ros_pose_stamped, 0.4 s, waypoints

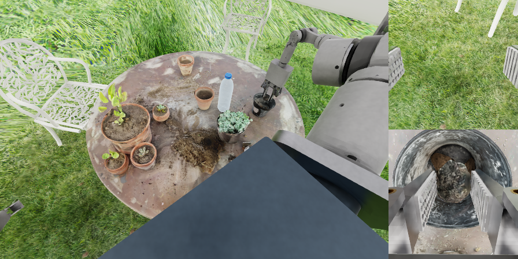R 381 -777 116, 0 -1 -100, -100 -8 0, 31. L 602 454 42, 73 2 -68, 2 -100 -1, 81. Base. Head -36 54. Camera 47 -36 817, 45 -35 -82, -59 -81 1
right_pose: {position: {x: 0.3815, y: -0.7769, z: 0.1163}, orientation: {x: 0.733, y: -0.680, z: 0.001, w: 0.002}}
right_gripper: {position: 0.0307}
left_pose: {position: {x: 0.6019, y: 0.4535, z: 0.0422}, orientation: {x: -0.917, y: -0.006, z: -0.400, w: 0.010}}
left_gripper: {position: 0.0805}
base: {forward: 0.0000, left: 0.0000, turn_left: 0.000}
head: {pan: -0.621, tilt: 0.950}

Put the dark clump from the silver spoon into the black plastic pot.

right_pose: {position: {x: 0.3818, y: -0.7781, z: 0.1001}, orientation: {x: 0.734, y: -0.680, z: 0.001, w: 0.003}}
right_gripper: {position: 0.0304}
left_pose: {position: {x: 0.6019, y: 0.4535, z: 0.0422}, orientation: {x: -0.917, y: -0.006, z: -0.399, w: 0.010}}
head: {pan: -0.619, tilt: 0.948}
